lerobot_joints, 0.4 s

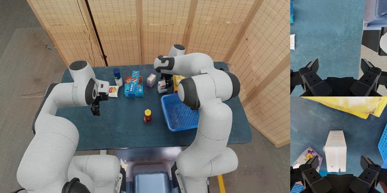R joints 2 25 4 -114 16 135 26, 591 -149 110, -7 22 -97, -97 -23 2, 85. L joints -1 -39 1 -154 0 112 45, 323 247 300, -5 0 -100, -100 0 5, 85. Camera -121 2 1122, 51 -1 -86, -6 -100 -2
{"right_j1.pos": 2.3, "right_j2.pos": 25.1, "right_j3.pos": 3.8, "right_j4.pos": -113.8, "right_j5.pos": 16.2, "right_j6.pos": 135.1, "right_j7.pos": 25.7, "right_grip.pos": 100, "left_j1.pos": -0.7, "left_j2.pos": -39.5, "left_j3.pos": 0.5, "left_j4.pos": -154.4, "left_j5.pos": 0.0, "left_j6.pos": 112.4, "left_j7.pos": 44.9, "left_grip.pos": 100}

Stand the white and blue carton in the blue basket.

{"right_j1.pos": 1.8, "right_j2.pos": 28.6, "right_j3.pos": 4.7, "right_j4.pos": -112.6, "right_j5.pos": 17.1, "right_j6.pos": 137.4, "right_j7.pos": 23.4, "right_grip.pos": 95, "left_j1.pos": -0.7, "left_j2.pos": -39.5, "left_j3.pos": 0.5, "left_j4.pos": -154.4, "left_j5.pos": 0.0, "left_j6.pos": 112.4, "left_j7.pos": 44.9, "left_grip.pos": 100}
